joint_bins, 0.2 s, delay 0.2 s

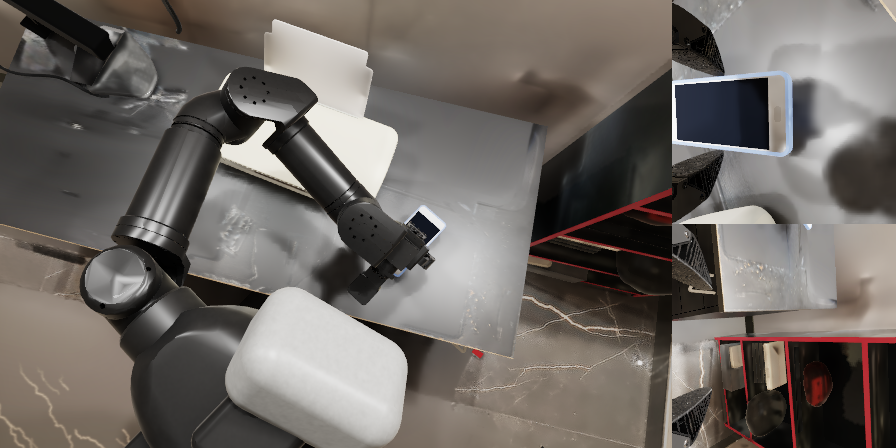R joints 32 -8 -59 -140 -1 43 78, 273 -443 208, 75 31 -59, 39 -92 2, 92. L joints 97 150 69 -115 -39 9 -73, 392 20 84, 32 0 -95, 0 100 0, 75. Camera 149 13 1102, 15 15 -98, 70 -72 0

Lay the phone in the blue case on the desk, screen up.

128 128 128 128 128 128 128 255 133 131 129 132 124 127 130 163
